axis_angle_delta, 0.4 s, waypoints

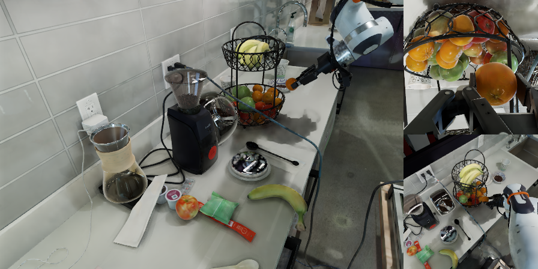R 456 -497 197, 76 12 -64, -10 99 7, 48. Camera 314 540 613, 42 -73 -54, -88 -46 -6

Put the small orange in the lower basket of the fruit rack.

position: 2.1 -11.6 -1.1; rotation: -0.27 -0.51 0.82 9.3; gripper: 4.8
